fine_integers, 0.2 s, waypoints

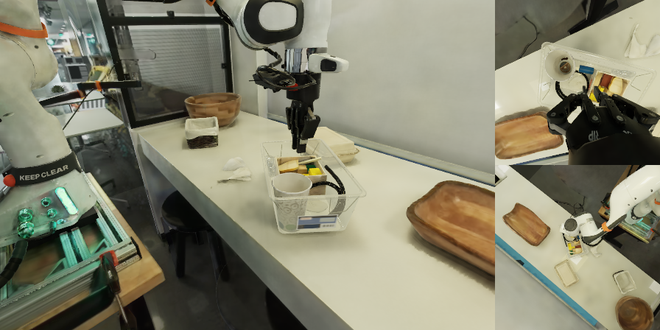R 479 -347 169, -5 -2 -100, 47 88 -4, 24. Camera 19 -696 406, 57 69 -45, 75 -66 -6
47852,-34707,16894,-7449,-30020,458,2442

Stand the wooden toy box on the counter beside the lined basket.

50156,-33918,15841,-10909,-29432,4,2407
